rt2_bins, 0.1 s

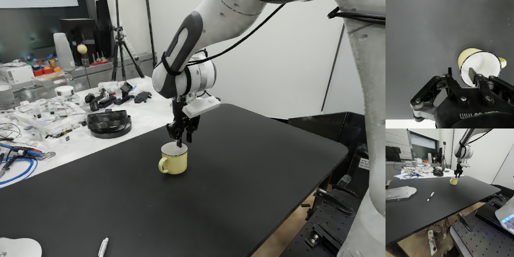R 609 -104 92, -1 0 -100, -1 100 0, 45. Camera 27 419 559, 63 -62 -47, -70 -72 0

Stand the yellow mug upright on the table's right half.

0 128 128 126 128 128 128 126
